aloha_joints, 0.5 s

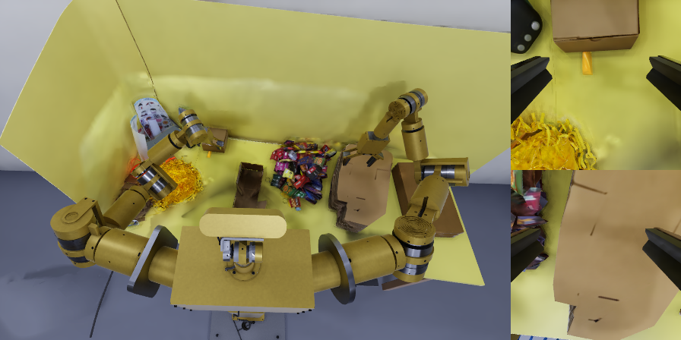R joints -34 37 75 -96 67 134 35, 442 -451 165, 4 3 -100, 1 -100 -3, 91. L joints 22 90 -45 -72 -32 110 -50, 562 200 96, 32 -5 -95, -15 -99 0, 87. Camera -174 -20 1198, 49 0 -87, 2 -100 1
[0.386, 1.573, -0.784, -1.252, -0.559, 1.927, -0.873, 0.95, -0.588, 0.651, 1.311, -1.682, 1.163, 2.340, 0.607, 1.00]

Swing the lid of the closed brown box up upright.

[0.369, 1.572, -0.782, -1.116, -0.597, 1.858, -0.800, 0.43, -0.588, 0.651, 1.311, -1.682, 1.163, 2.340, 0.607, 1.00]
